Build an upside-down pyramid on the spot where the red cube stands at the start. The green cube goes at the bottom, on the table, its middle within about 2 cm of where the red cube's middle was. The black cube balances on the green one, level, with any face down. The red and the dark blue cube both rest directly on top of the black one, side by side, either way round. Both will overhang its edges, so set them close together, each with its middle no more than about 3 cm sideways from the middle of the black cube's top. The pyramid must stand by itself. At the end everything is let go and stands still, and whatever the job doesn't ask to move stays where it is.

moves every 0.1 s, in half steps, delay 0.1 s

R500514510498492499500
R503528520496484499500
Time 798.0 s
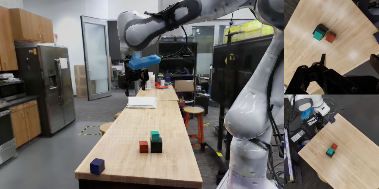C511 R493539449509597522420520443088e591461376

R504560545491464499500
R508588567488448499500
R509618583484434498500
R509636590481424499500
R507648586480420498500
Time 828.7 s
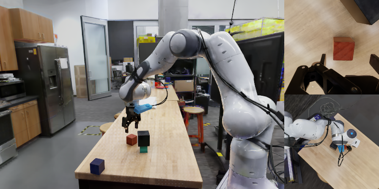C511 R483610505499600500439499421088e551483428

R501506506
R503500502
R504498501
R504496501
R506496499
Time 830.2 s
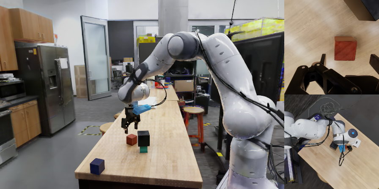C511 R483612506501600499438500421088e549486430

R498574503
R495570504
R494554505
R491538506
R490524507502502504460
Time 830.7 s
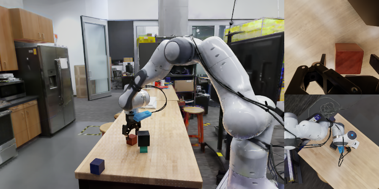C511 R484623505502600499438500421088e546490432

R488516506502502504460
R487512508502502504460
R487512508502500504460
R487512508502500504460
R487512508502500504460
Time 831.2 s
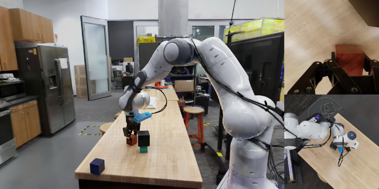C511 R484623505502600499438500422051e546490432

R487512508502500504460
R487512508502500504460
R490492507502500504460
R491474506
R495426504
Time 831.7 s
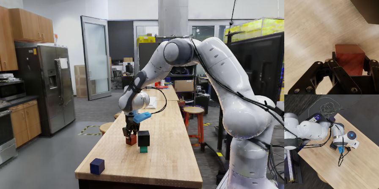C511 R483623506501600500438500421051e547489432

R498382503
R513336489
R526306474
R555308441497502500490
R582322411497504498490
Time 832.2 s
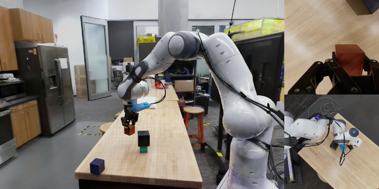C511 R481600507499600501438500422051e553481425

R613372374497506498490
R634412348497506498490
R633468350
R626508359
R596530394
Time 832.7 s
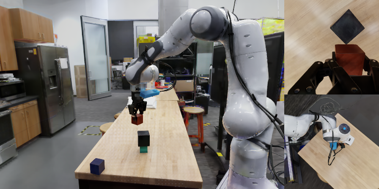C511 R498585488500600499436499424051e566468410

R569538424502502501490
R544524453
R527508473
R519496484
R515488489
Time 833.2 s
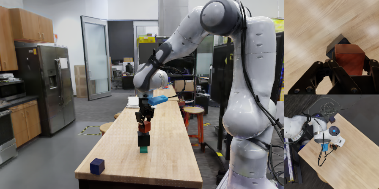C511 R504592480501600499435499424051e571465405

R514486488
R514488488
R514488488
R510492490
R506496495
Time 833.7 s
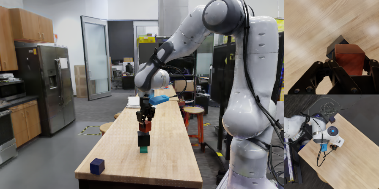C511 R506590479500600499435499424051e573464403

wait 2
R498504503
R498504503
R498504503
R498502503
R498502503
R498502503
R496502502
R496502502
R501516498
R507528497
R508534496
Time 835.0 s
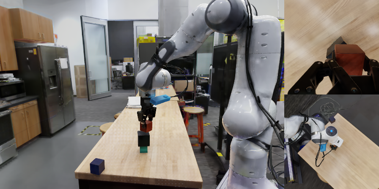C511 R507591479500600500435500424051e574464402

R508536496
R505526496
R502514497
R502504497
hold
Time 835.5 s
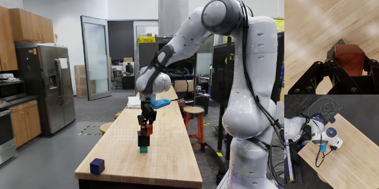C511 R507595478500600499435500424051e572464404

hold
hold
hold
hold
hold
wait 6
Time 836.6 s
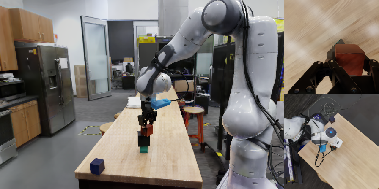C511 R508595478500600500435500424051e572464404

hold
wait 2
R499500502500500500538
R499500502500500500538
R499500502500500500538
R499500502500500500530
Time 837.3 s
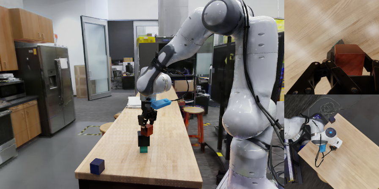C511 R508595478500600500435500424068e573464403

R499484502500500500520
R499468502500500500510
R497430498
R495398494
R469390478498494499500
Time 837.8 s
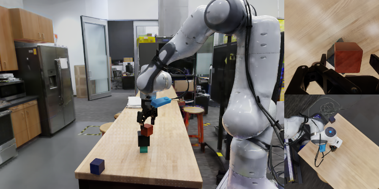C511 R507589478499600500435500424088e574463401

R445398463498490499500
R410440437498482496500
R381480419498480496500
R365522410496478495500
R360550411496480495500
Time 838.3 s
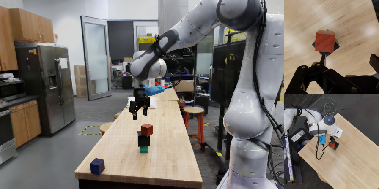C511 R493576466498600501445500416088e576462396

R360572421496482495500
R357586431498482496500
R360596438500482497500
R358602440500484497500
R362608442500486497500
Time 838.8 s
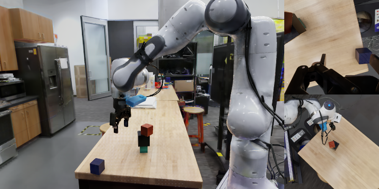C511 R470588448499600499459499409088e564466401

R363612443500486497500
R379610452501490498500
R392606462501494498500
R416588476
R435570488
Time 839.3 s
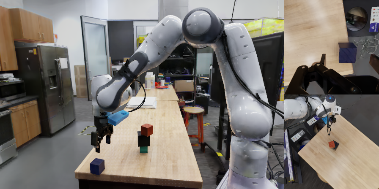C511 R452605437499600499468499405088e549474407

R456546500
R468528507
R476518510
R481514509
R484514508
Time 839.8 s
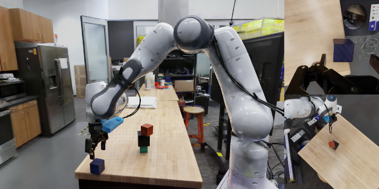C511 R448609436499600498468498405088e543479410

R485516507
R488516506
R492512504
R495508504
hold
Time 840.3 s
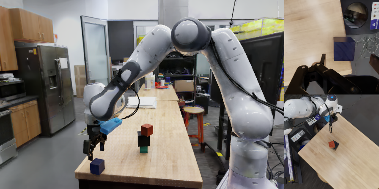C511 R446611436500600499466499406088e542480410

hold
R503496500
R506496499
R506496499
R506496499
R506496499
R506496499
R506496499
R506496499
R504496498
R504496498
R503510500
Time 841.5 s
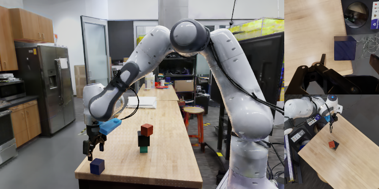C511 R446611437500600500466500406088e541481411

R503526500501498498500
R503548500
R501570498
R497576498
R491574499
R487560501
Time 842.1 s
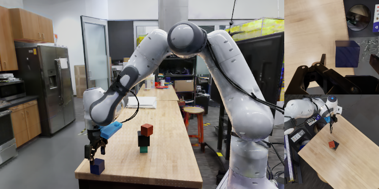C511 R448619437503600500467501406088e539483411

R486546502
R483532503499502504460
R483524503499502504460
R482520502501500506460
R482518502501500506460
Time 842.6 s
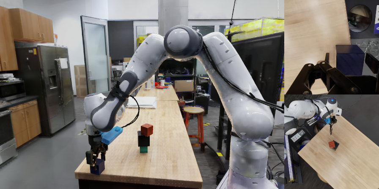C511 R449623437503600500467501406064e537485412

R482518502501500506460
R483518503499502504460
R484518501499502504460
R486518502499502504460
R489500502499500502460
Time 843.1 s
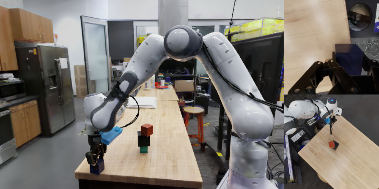C511 R447622437501600500467501406051e537485412

R493482500
R501440508499502502490
R512398514
R539362538498508499490
R568336556497514498490
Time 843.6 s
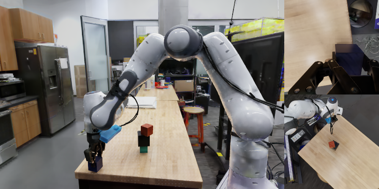C511 R446617440499600502465501406051e540483412

R595336576497518498490
R616350586495518496490
R634376592494518498490
R640398593494518498490
R644420594494520498490
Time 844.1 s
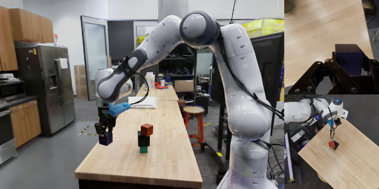C511 R459593461499600502451502413051e553473410

R644432594494520498490
R641450595494520498490
R637462594493518500490
R623482579493516500490
R606498564494512501490
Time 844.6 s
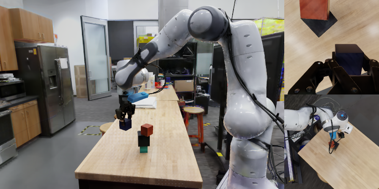C511 R482586485501600503438503422051e561470411

R579508535493506503490
R551514515493500503490
R527510497495498504490
R513504489495496504490
R506496485495496504490
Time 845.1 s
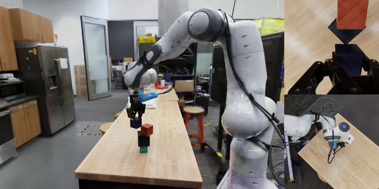C511 R492590492502600501434503424051e563470414

R506492485496496505490
R505490486496496505490
R506490485496496505490
R508490486496496505490
R508490489
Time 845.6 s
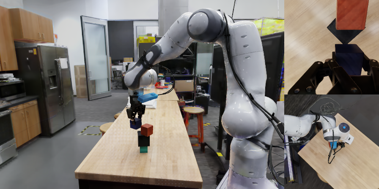C511 R492590492501600500435501424051e563470414

R507488490
R506490492
R502494494
hold
hold
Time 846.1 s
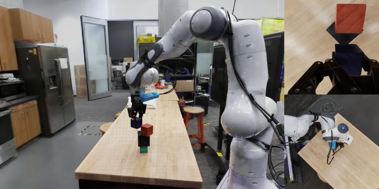C511 R493588490500600500436500423051e565469412

R498504503
R498504503
R498502503
R498502503
R498504503
R498504503
R498502503
R498504503
R505510496
R513518489
R523526482
R529530477501502498490
R528526478
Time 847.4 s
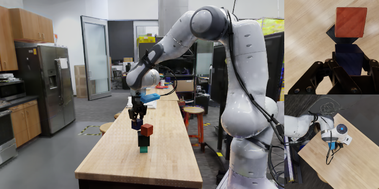C511 R495592489500600500436500423051e565468412

R525518479
R518506486
R514498488
R514498488
R513498489
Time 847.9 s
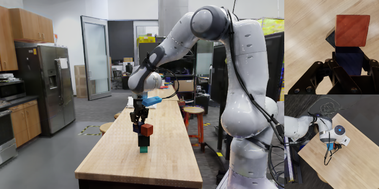C511 R496594488500600500436500423051e566468412

R513498489
R513498489
R511498491
R510498493
R505498496
hold
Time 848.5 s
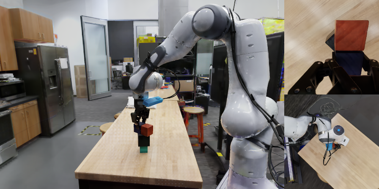C511 R498594486500600500436500423051e566468411

hold
R499498504
R499498504
R499498504
R498498503
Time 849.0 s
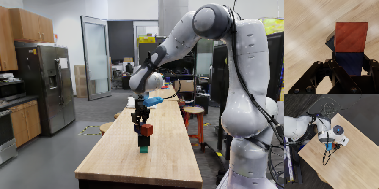C511 R498594486500600500435500424051e567468410

R498498503
R498498503
R498498503
R498498503
R498500503500500500538
R496500502500500500538
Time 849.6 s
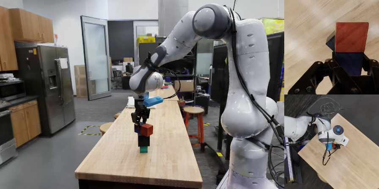C511 R498594486501600500435500424051e567468410

R496500502500500500538
R496500502500500500530
R497484500498500499520
R498466499498500499510
R504426495
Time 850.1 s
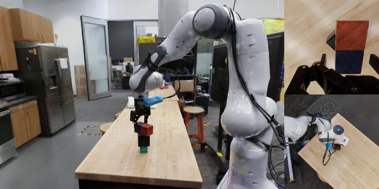C511 R498593487500600501435501424088e568467409

R510388490
R520372480
R530370472
R533400467
R533430467
